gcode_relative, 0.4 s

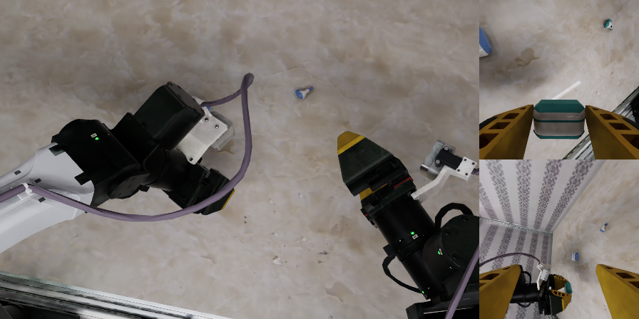R 323 -140 203, 77 60 -23, 3 -39 -92, 93. L 270 48 88, 11 -45 -89, -45 -82 36, 60. Camera 154 -24 769, 23 4 -97, 19 -98 0

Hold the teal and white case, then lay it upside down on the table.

T1 G91 G1 X-0.7 Y1.9 Z1.7 A0.7 B0.1 C0.0 S93.0
T2 G91 G1 X17.1 Y-6.1 Z34.8 A-14.0 B6.0 C4.8 S19.1
